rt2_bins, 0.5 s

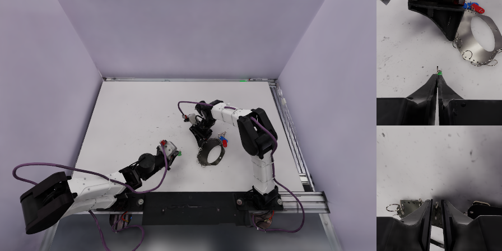R 284 -57 17, -19 38 -90, 73 -56 -39, 10. L 199 60 103, 67 -70 -25, -72 -69 -1, 4. Camera -110 11 854, 52 -1 -86, -1 -100 0

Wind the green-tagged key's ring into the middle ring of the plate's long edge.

0 128 126 131 155 109 113 227 128 128 128 128 128 128 255
